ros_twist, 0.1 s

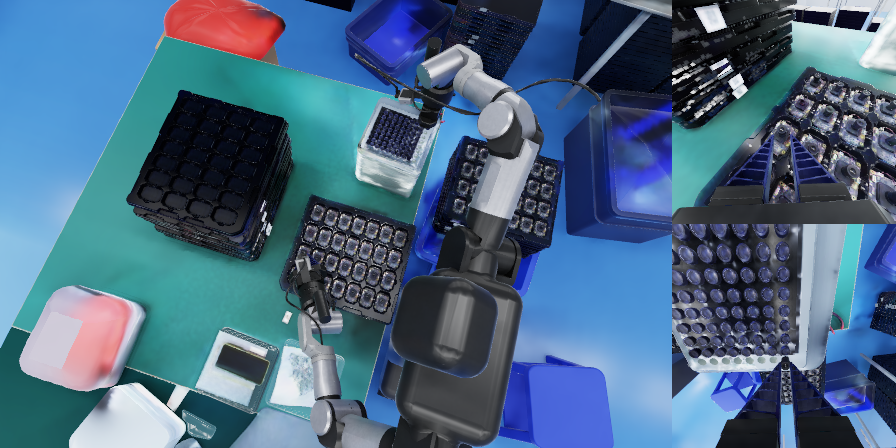R 160 -659 241, 0 0 -100, -10 -100 0, 14. L 432 -174 37, 46 -73 -50, -85 -53 0, 26. Camera 228 58 1381, 10 -27 -96, -95 -30 -1

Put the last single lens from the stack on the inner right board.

right_twist: {linear: {x: 0.004, y: -0.001, z: 0.079}, angular: {x: 0.00, y: 0.00, z: 0.00}}
right_gripper: {position: 0.007}
left_twist: {linear: {x: -0.059, y: 0.104, z: 0.095}, angular: {x: 0.00, y: 0.00, z: 0.00}}
left_gripper: {position: 0.026}
